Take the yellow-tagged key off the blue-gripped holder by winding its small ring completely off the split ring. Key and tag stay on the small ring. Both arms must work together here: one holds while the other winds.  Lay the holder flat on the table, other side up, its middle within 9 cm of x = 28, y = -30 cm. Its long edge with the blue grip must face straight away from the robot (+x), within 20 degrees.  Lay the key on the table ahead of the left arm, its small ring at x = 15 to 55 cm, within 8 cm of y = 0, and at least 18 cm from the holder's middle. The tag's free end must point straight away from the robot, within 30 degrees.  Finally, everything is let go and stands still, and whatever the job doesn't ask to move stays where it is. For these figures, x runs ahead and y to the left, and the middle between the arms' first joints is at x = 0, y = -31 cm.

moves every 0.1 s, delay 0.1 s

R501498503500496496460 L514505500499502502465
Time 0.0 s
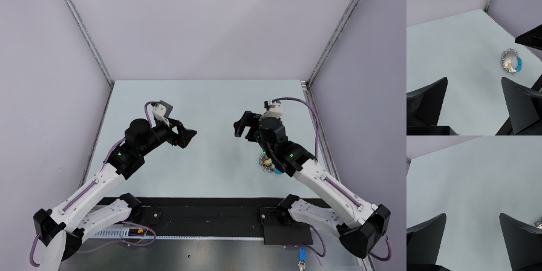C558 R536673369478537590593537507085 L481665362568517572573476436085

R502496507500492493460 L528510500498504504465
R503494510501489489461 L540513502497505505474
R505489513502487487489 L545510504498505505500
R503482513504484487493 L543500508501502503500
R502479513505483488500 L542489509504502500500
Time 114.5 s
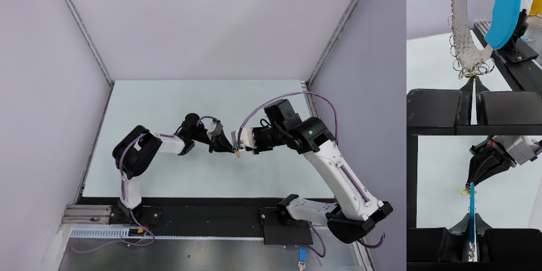C558 R533667344441577525488461591007 L528697353594501467467498406002

R500498505484523502495 L498506496500499508498
R501498504483523502495 L498504496500499508498
R502499504483523502495 L499502497501499507498
R502498506483523502495 L500499497502500507498
R502498506484522502495 L500498497502500507498
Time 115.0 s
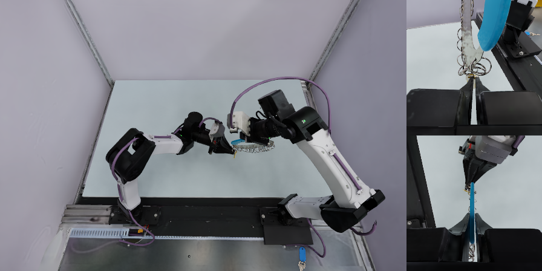C558 R532666347444579525511477597007 L527699352595510470471496405002

R504498507484523502495 L500498497502500507498
R505499508483523502495 L499498496502500507498
R506499508483524502495 L499499496502500506498
R506499508483523502495 L499498496501500506498
R506500507483523502495 L499498496501500506498
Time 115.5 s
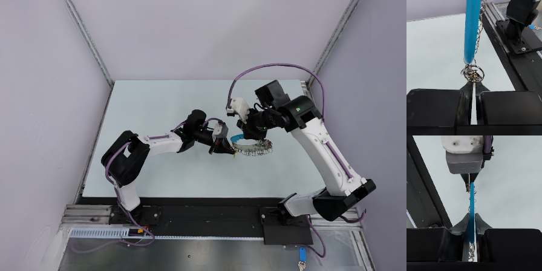C558 R531665351447581525534494594007 L527699352594518473473497404002

R506499506484523502495 L500498495501500507498
R506499506484523503495 L500497495501500506498
R506500506484523503495 L500497495501500506498
R505500504487517502495 L499497495501501504498
R503500501491511501495 L499498496500501503498
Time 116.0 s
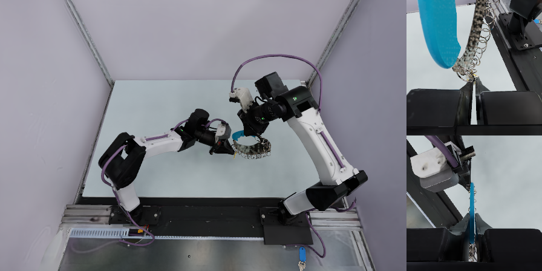C558 R532665355451584524556510582007 L527699352593526476476497403002

R502499499494507501495 L499497496
R503498498496504501495 L500496496
R503498498497503500495 L501495496
R503498499498503500495 L501495496
R502498499498502500495 L501496497
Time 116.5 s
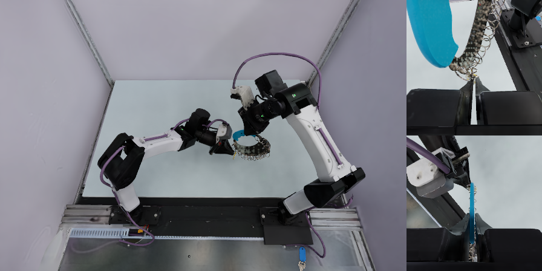C558 R533665355452585523561514578007 L527699351593529476476497403002

L500497497
L500498497
L500499497
L500499498
hold
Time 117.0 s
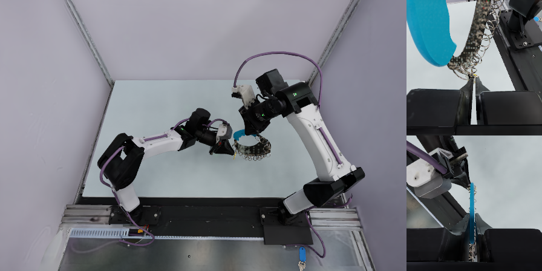C558 R533665355452585522562515577007 L527698351593528475475497403002

hold
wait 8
L501499500
L502498499
L503496497
L504495497
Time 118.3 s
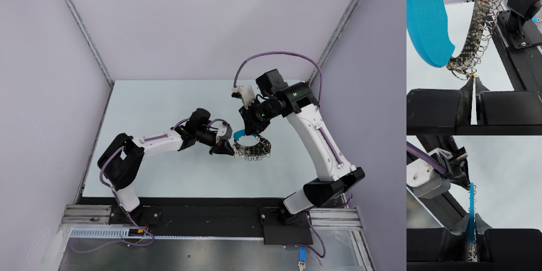C558 R533665355452585522562515577007 L527698350593528474474496403002

L504495497
L504495498
L504495499
L504495500
L503495500
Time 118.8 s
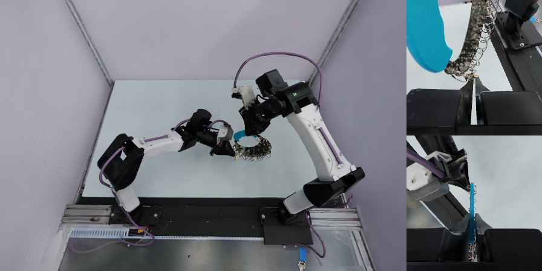C558 R533665354453585521562515577007 L528698349592528473473497404002

R499500502 L503495500
L503495500
R499500502 L503495500
R499500502 L502495500
R499500502 L502495500
L502495500
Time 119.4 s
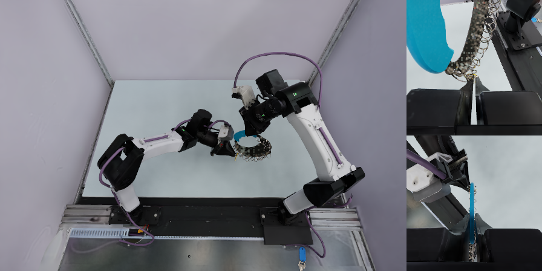C558 R533665354453585521562515577007 L528698349592529475475496403002

R499500502 L502495500
L502495500
L502495500
L502495500
L501496499
L501496498
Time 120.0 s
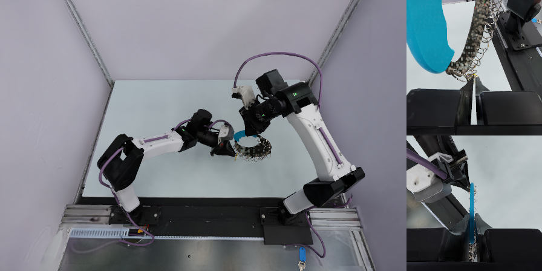C558 R533665354453585521562515577007 L528698349592529475475495403002

L500496496
L500497495
L499497495
L499497495501502498498
L500497495501502498498
L500497495501502498498
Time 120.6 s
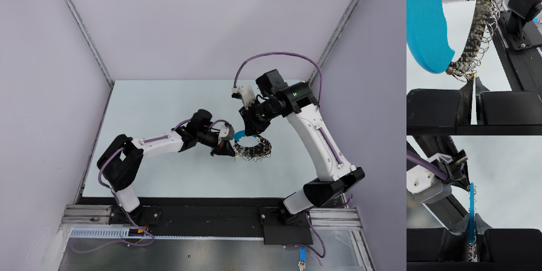C558 R533665354453585521562515577007 L528698349592530476476495403002

L500497495501502498498
L500497495501502497498
L500497495501502497498
L500498495501502498498
L500499496501502498498
L501500497
L501500497
L500499497
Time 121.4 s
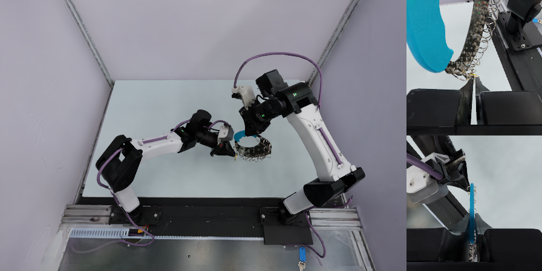C558 R533665354453585521562515577007 L528697349593529476476497403002

L500499497
L500499497
L500500497
L500500497
L500500498
L499500498
hold
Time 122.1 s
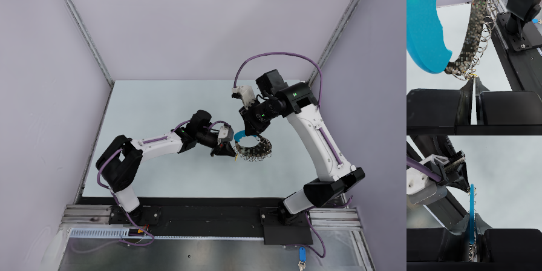C558 R533665354452585522562515577007 L528697348593528476476498403002

hold
hold
hold
hold
hold
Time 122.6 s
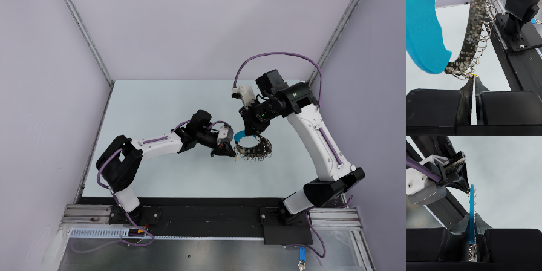C558 R533665354452585522562515577007 L528697348593528475475497403002

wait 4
L500502500
L500502501
L500502501
L500502500
L500502501
R501501498 L500503501
R501501497 L500503502
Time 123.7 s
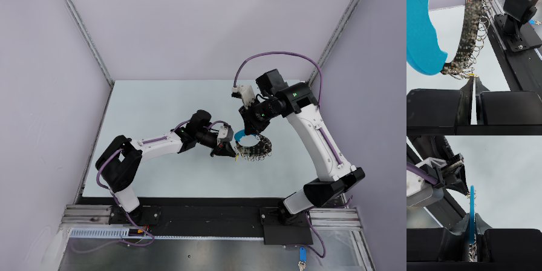C558 R533665355452585523562515577007 L528696348593527474474497403002

R501501497 L500503502
R501501498 L501502501
R500501497 L502502501
R500500497 L504501501
R500500497 L505500501
R501500498 L506499501
L507498501
L507499502
L506498504
L506498505
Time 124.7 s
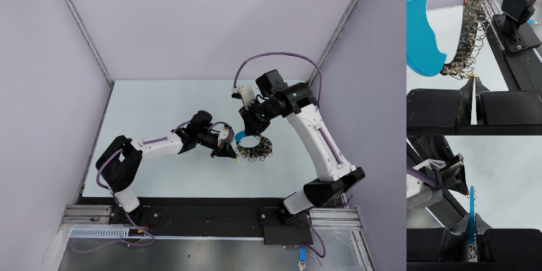C558 R533665354453585522562515577007 L528696346592527473473497404002

L505498505
L505498505
L505499505
L505499506
L504499506
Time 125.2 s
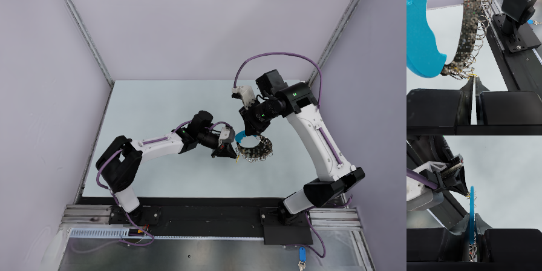C558 R533665354453585522562515577007 L529696346592528474473496404002

L503499505
R498499500 L502499504
R498499499 L502499504
R498499499 L502498504
R498499499 L501498503
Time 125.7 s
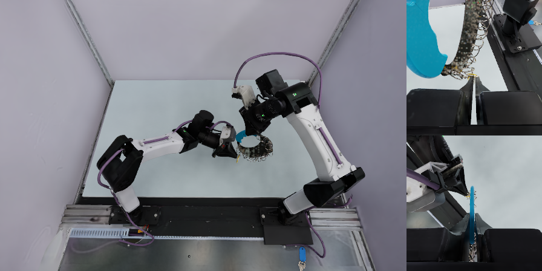C558 R534665355454586523563514576007 L529696347592529474474495403002

R498499499 L501498503
R498499498 L500498502
R499500497
R499499497
R499500497 L500498501
R499500497 L501496501
R499500497 L501495502
R499500498 L502493502
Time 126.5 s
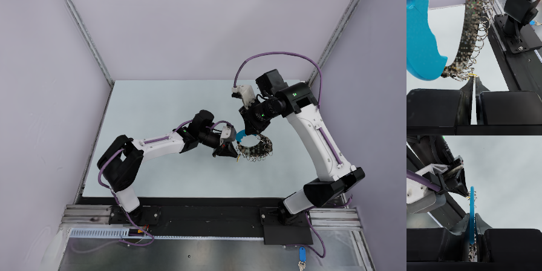C558 R533665355453585523563514577007 L530696347592529474475496403002

R499500498 L502494502
R502501497 L500497501
R504502496498501498495 L496504500498500502498
R504502496498501498495 L497504500498500502498
R504502495498501498495 L497504500498500502498
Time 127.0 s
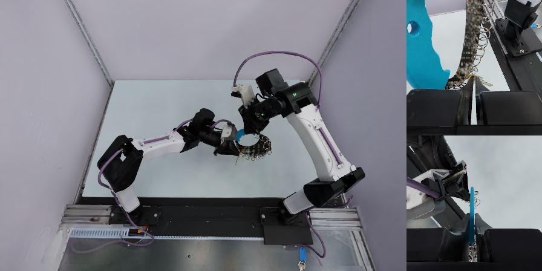C558 R532665356451584523562514578007 L531693348593527475474499403002

R504502496498501498495 L497504499498500502498
R504502496 L497504500498500502498
R504502496 L497504499498500502498
R504502496 L497504500498500502498
R504502496 L497504500
R504502496 L497504500
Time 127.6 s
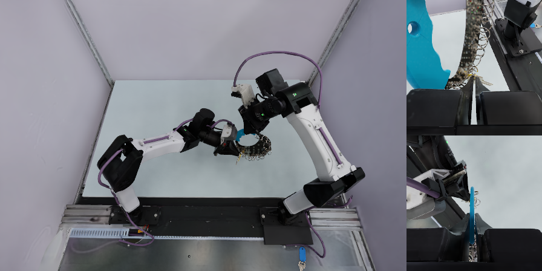C558 R532665356451584523562514577007 L531693348593527474474499404002

R504502497 L498504499
R504502497 L498504499
R504502498 L499504500
R503502498 L498504500
R503502498 L499504500
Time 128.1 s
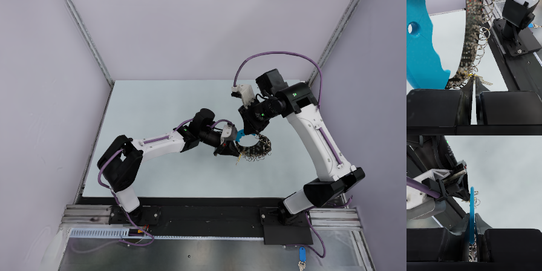C558 R532665355451584523562515577007 L531693347593527473473498404002

R503501498 L499504500
R503501499 L498504501
R503501499 L498503501
R503501500 L498503501
R502501500 L499504501
R502501500 L499503501
L499503501
R502500500 L499503501
L499503501
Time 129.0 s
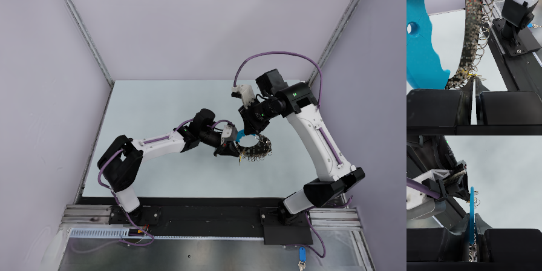C558 R532665355451584522562515577007 L531694347592527473472498404002

L499503501
L499502501
L499502501
L499502501
L499502501
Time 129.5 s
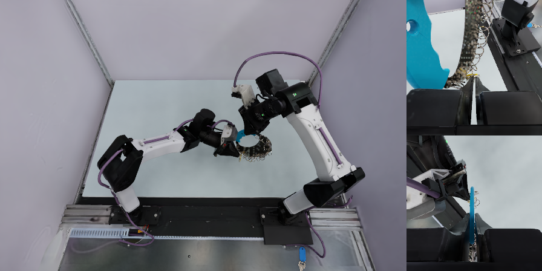C558 R533665355451584523562515577007 L531694346592527473472497404002

L499502501
hold
R497498502
R496498502
R496498502
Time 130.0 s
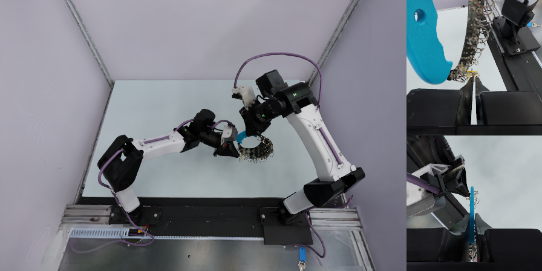C558 R534666354454586522563515576007 L531694346592528473473496404002

R497498503
R497498503
R497498503
R497498502
R497498503
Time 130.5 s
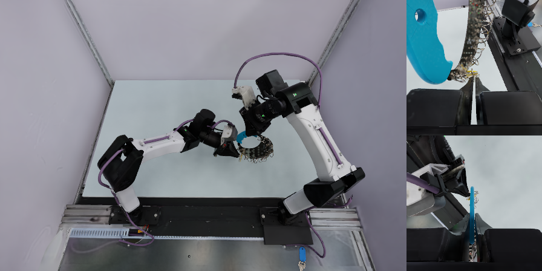C558 R534666354454586522563515576007 L531695346592528473473496404002

R497498503
R497498502
R497498502
R498499502
R498499502
R498499501
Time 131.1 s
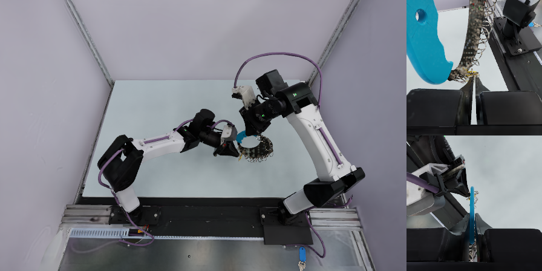C558 R534665354454586522563515576007 L531694347592528474473497404002

R498499501
R498499501
R498499501
R498499501
hold
hold
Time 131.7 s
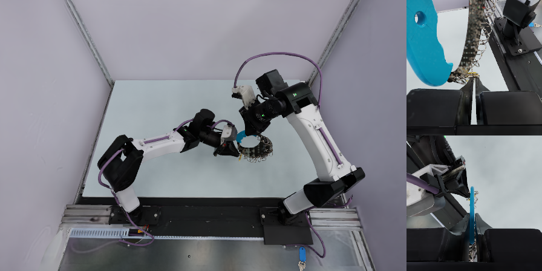C558 R533665355453585522563515576007 L531694347593527474473497404002

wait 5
L500500498
L499500497
L499501496
L499501495
L499500495
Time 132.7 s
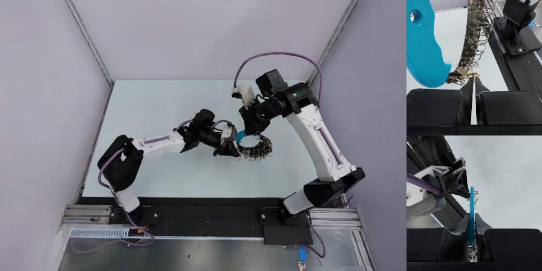C558 R533665355452585522563515577007 L531695347592528474473497404002

L499498495
L500496495
L501495496
L501495497
L501496497
